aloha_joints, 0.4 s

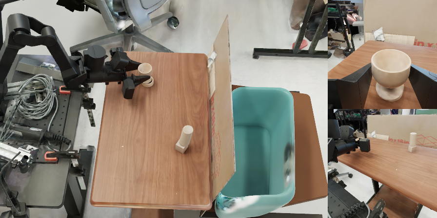R joints 20 122 43 66 0 0, 469 174 54, 91 34 -22, 35 -94 0, 45. Camera 610 -819 1195, -5 59 -80, 100 8 0
[0.356, 2.127, 0.754, 1.149, 0.001, 0.006, 0.52]

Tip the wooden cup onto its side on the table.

[0.356, 2.089, 0.754, 1.112, 0.002, 0.006, 0.45]
